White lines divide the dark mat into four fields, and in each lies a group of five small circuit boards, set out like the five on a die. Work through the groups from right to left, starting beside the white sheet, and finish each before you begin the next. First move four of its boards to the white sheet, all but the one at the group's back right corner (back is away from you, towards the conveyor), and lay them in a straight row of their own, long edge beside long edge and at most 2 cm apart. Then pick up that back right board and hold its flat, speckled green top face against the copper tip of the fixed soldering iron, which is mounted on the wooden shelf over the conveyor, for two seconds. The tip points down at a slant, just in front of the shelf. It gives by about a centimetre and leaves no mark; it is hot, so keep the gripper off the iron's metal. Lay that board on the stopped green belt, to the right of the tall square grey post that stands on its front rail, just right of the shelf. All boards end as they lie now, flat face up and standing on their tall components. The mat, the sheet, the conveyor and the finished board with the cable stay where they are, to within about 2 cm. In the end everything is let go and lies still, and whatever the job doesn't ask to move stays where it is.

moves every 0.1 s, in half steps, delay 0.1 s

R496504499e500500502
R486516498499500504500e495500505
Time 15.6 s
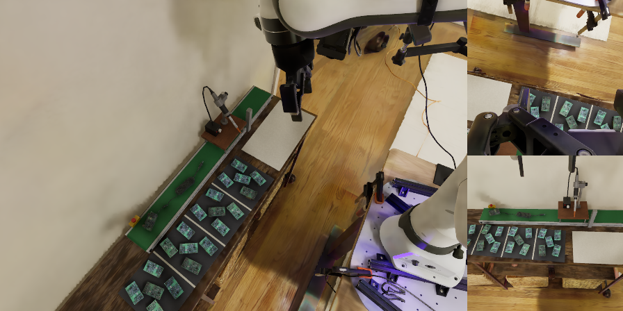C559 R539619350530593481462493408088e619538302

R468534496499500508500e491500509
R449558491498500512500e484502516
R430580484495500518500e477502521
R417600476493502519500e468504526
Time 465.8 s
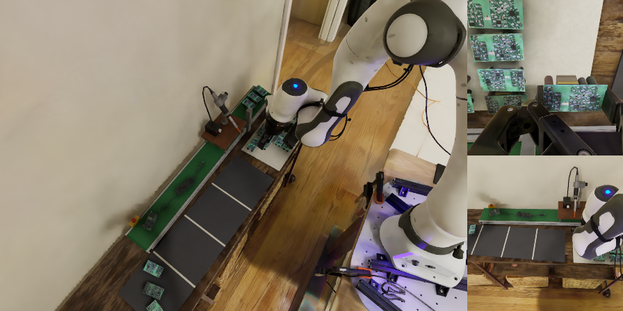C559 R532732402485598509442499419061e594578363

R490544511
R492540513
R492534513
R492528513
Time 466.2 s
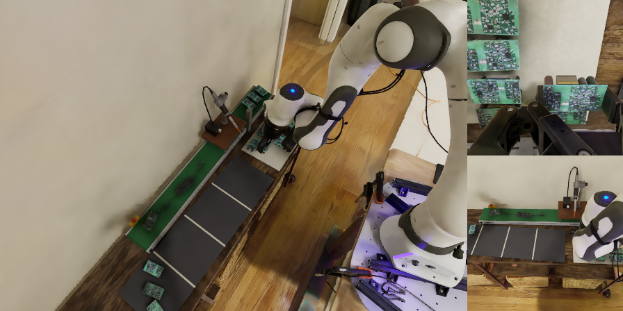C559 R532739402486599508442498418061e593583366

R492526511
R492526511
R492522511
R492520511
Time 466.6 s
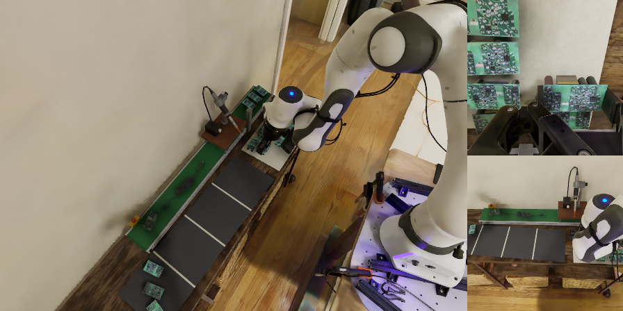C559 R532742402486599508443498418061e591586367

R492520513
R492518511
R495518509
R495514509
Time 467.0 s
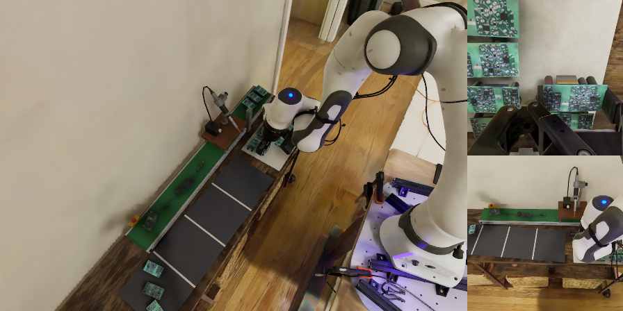C559 R532744402486599508443498418061e591587367

R495512507
R495508509e479508493
R495506509
R495506509
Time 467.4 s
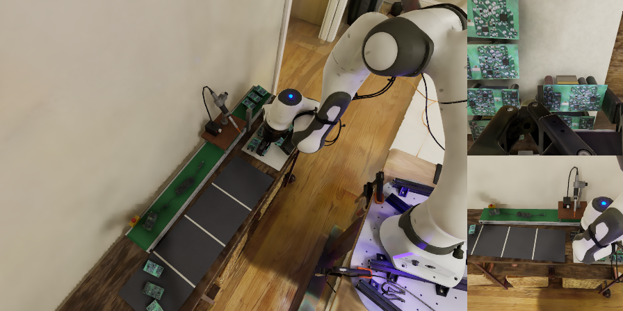C559 R532745402485599508444498417061e590588367

R493506507
R493504505
R495504503
R498504502
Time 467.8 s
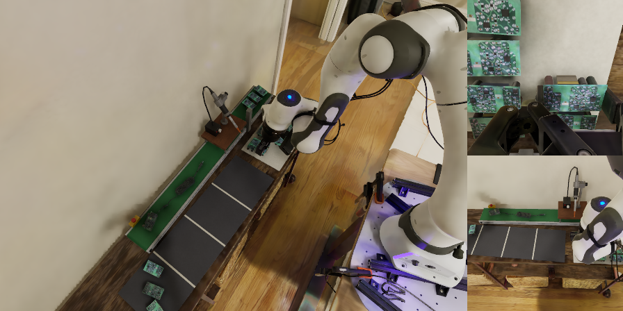C559 R531745403486599509444500417061e588588366

hold
hold
hold
hold
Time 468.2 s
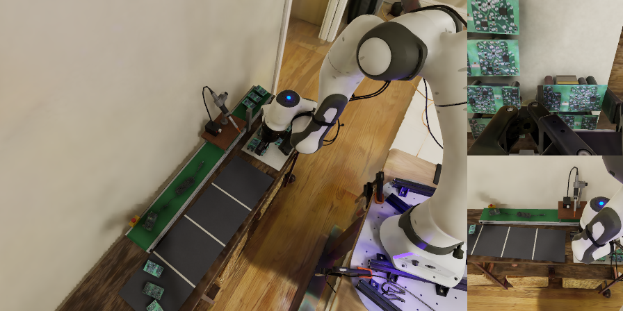C559 R531745403486599510443500418061e587589366

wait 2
R500498500500500500515
R500498500500500500515
R500498500500500500515
R500498500500500500509
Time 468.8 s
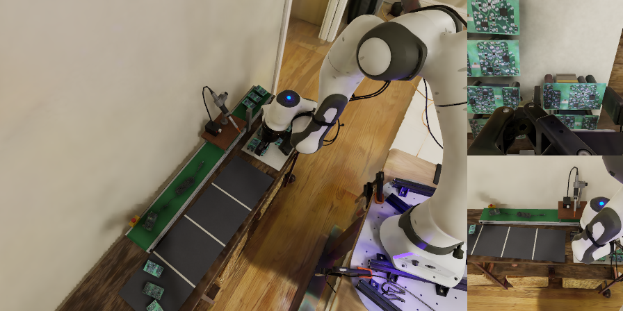C559 R531745403486599510443500418072e587589366

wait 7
R505480495
R507460491
R495438477
R484418459500498500500
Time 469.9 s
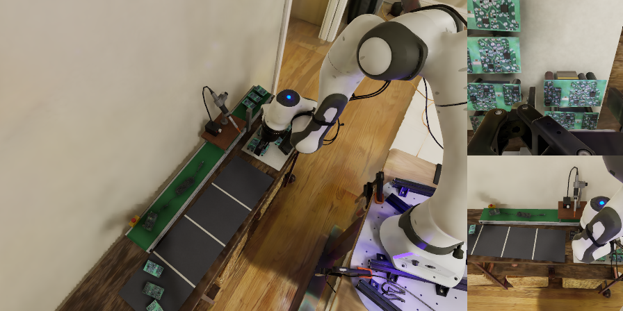C559 R530744404485598510443500418076e587588366

R473424434498490498500
R469440417499484496500
R467456408499480494500
R482474429499482494500
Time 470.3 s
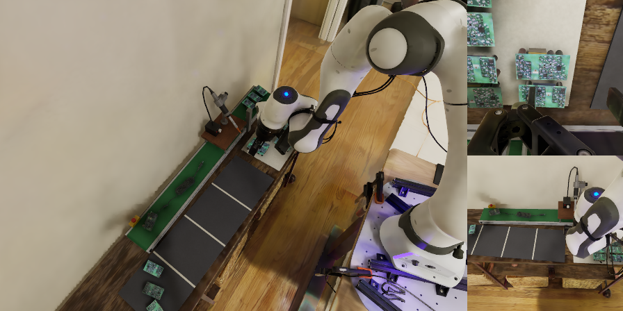C559 R523736397482598509447498415076e587582362

R480484430501478494500
R476488430501472494500
R469490421501466494500
R479490436503470494500
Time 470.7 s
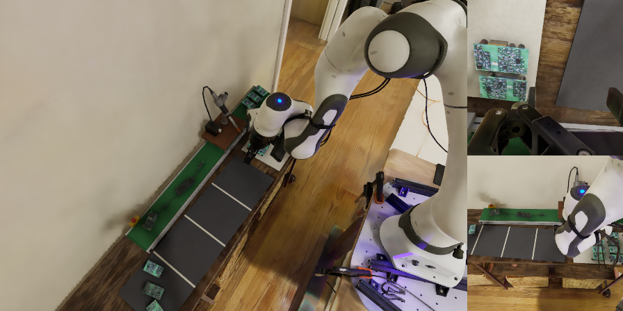C559 R516734387482598507455498411076e584580359

R477490436503468494512
R475492434503464494512
R468492425503460494511
R478492438503468494500
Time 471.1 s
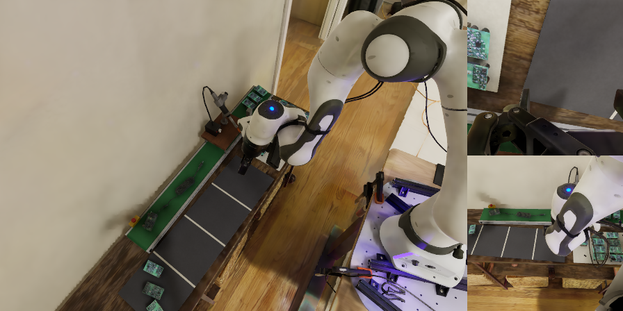C559 R510734377481598504467498405088e581580357

R475496436503468494500
R471498433505464497500
R464498426505460497500
R472500443503468496500
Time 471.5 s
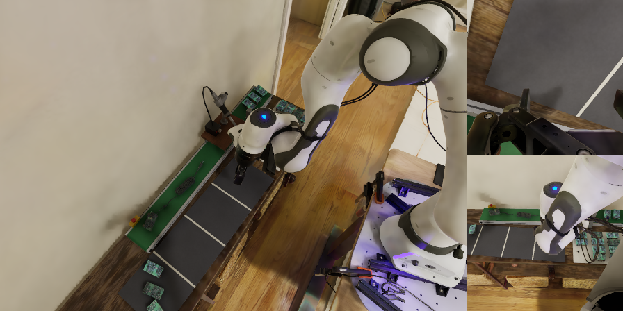C559 R504733367481598502481498402088e578580355

R468502441503468496500
R462502440503464496500
R455506433505460497500
R461508448504468499500
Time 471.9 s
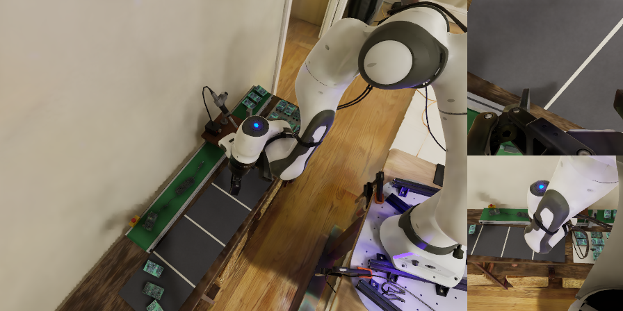C559 R498732357482598499495498400088e576580353

R457510445504468499500
R454512443502464498500
R447510434502460498500
R455510449502468498500e477524495
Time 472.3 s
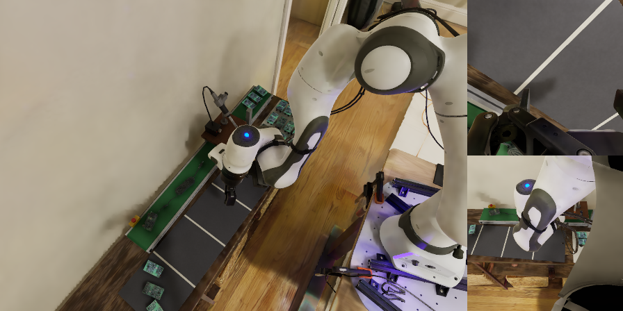C559 R492732347482598497510498400088e573581351

R453510449502468498500
R451512445502466498500
R445510432502464498500
R455510445502472498500
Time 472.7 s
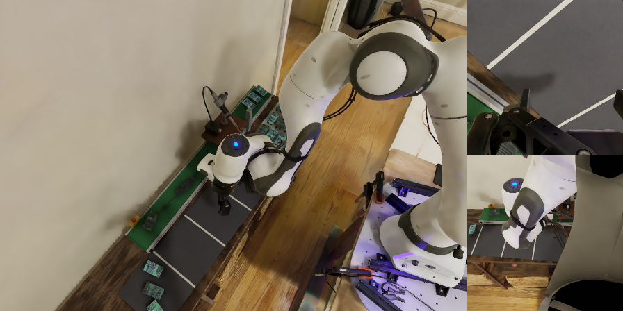C559 R486732338483598495525499403088e570583350

R452510443502470498500
R450510440500468498500
R443510431500464498500
R453510447500472498500
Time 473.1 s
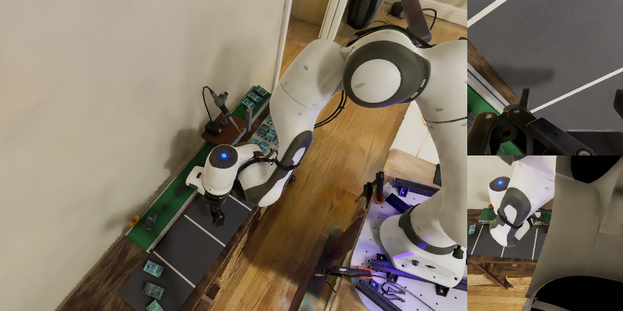C559 R479732328484598493538500408088e566586347

R451510445500470498500
R448510440500468498500
R443510429500464498500
R453510445500472500500
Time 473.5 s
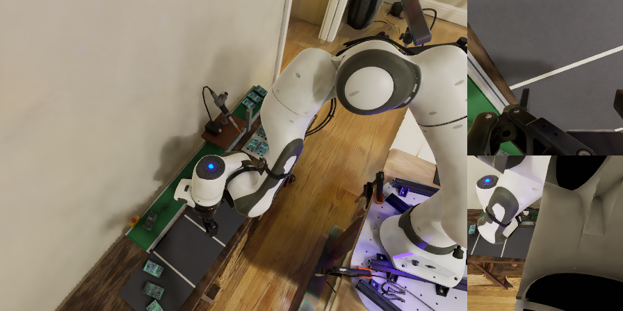C559 R472732319485598491551500414088e563590346

R450510440500472500500
R448510438500468498500
R443510431500464498500
R451508445498472498500
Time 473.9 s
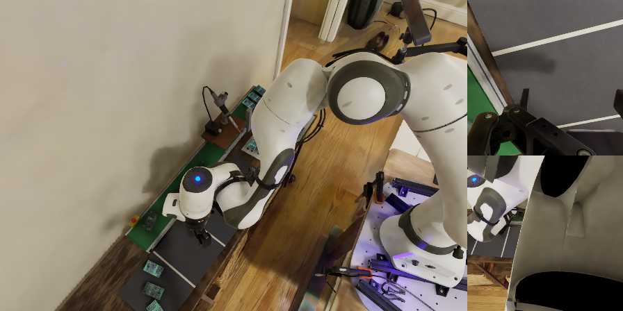C559 R466732310486598489563500422088e559594343

R450510442498472498500
R448510440498470498500
R441510431500464498500
R451510445500472498500
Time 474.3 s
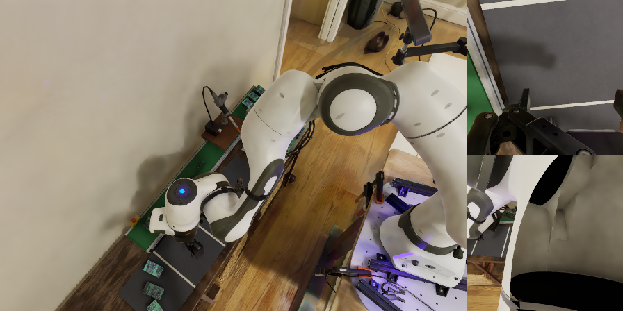C559 R458732299488598487575500433088e554600339

R448510440498472498500
R446510438498470498500
R441508431498466498500
R451510447498472500500
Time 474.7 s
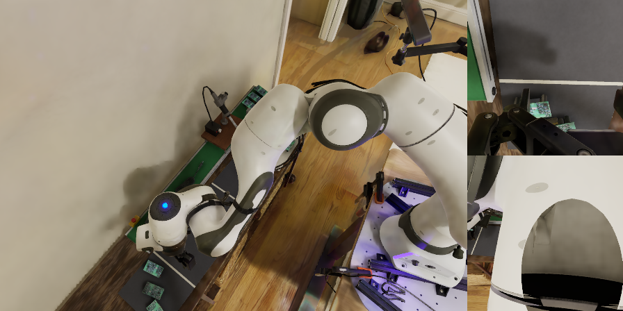C559 R452732291490599486582500443088e551605335

R450512442498474500500
R448514440498474498500
R448514440498472498500
R453514449498478498500
